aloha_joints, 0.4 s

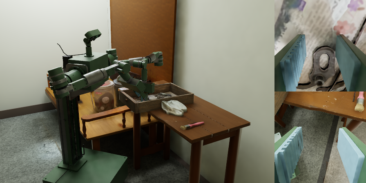R joints 19 42 0 -107 108 60 -3, 454 -200 236, 29 57 -77, 89 -45 0, 39. L joints -7 63 3 -126 -95 87 1, 332 221 25, 0 1 -100, -99 16 0, 32. Camera 944 -1614 804, -32 88 -34, 94 34 0
[-0.120, 1.095, 0.058, -2.204, -1.657, 1.511, 0.014, 0.38, 0.333, 0.735, -0.003, -1.871, 1.891, 1.040, -0.054, 0.45]

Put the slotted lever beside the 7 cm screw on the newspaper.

[-0.115, 1.077, 0.064, -2.204, -1.652, 1.512, 0.037, 0.37, 0.333, 0.735, -0.003, -1.871, 1.891, 1.040, -0.054, 0.44]
